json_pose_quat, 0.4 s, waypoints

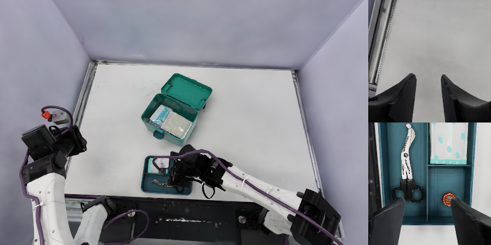R 159 43 98, 1 66 -75, 100 -2 -1, 58. L 243 424 175, 66 20 -72, 28 -96 0, 34. Camera 49 10 866, 39 2 -92, 5 -100 0
{"right": {"position": [0.159, 0.043, 0.098], "rotation": [0.249, -0.668, -0.656, -0.248], "gripper": 0.058}, "left": {"position": [0.243, 0.424, 0.175], "rotation": [0.056, -0.918, -0.132, -0.370], "gripper": 0.034}}

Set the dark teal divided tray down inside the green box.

{"right": {"position": [0.155, 0.072, 0.055], "rotation": [0.248, -0.666, -0.661, -0.242], "gripper": 0.020}}
